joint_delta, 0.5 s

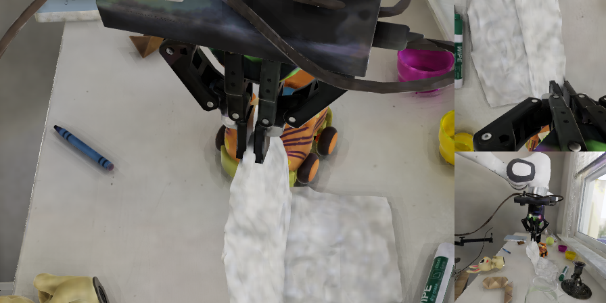R joints 8 -13 -21 -126 -4 114 -64, 471 -120 123, -1 2 -100, -80 60 1, 9. Camera 315 -473 470, 26 69 -68, 93 -36 0

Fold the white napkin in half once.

R498477509477480506531491
